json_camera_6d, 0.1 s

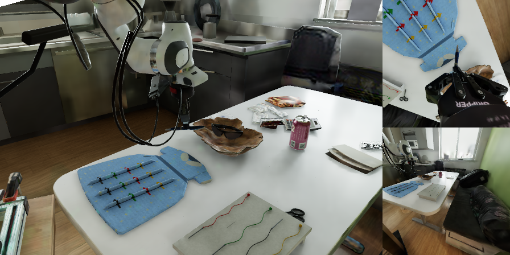R -18 -9 1017, 8 85 52, -3 -52 86, 10. Camera 572, 0 -90 -44
{"arm": {"position": [-0.018, -0.009, 1.017], "rotation": [-0.997, 0.080, 0.015, -0.028, -0.517, 0.856], "gripper": 0.010}}

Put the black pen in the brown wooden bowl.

{"arm": {"position": [0.012, -0.023, 1.041], "rotation": [-0.996, 0.017, 0.083, 0.062, -0.521, 0.851], "gripper": 0.000}}
